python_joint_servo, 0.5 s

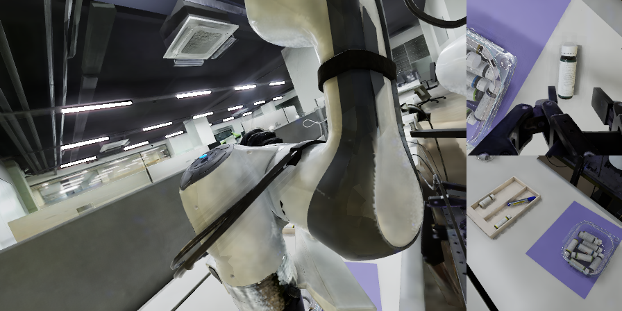R joints 40 13 3 -144 -26 155 28, 340 293 89, 11 -16 -98, -60 78 -19, 39. Camera 138 466 434, 71 -70 -6, -67 -64 -38
arm.servo_j([0.693, 0.233, 0.054, -2.519, -0.457, 2.708, 0.488])
arm.gripper.move(0.039)

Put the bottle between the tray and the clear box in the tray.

arm.servo_j([0.722, 0.443, -0.023, -2.458, -0.570, 2.866, 0.577])
arm.gripper.move(0.040)
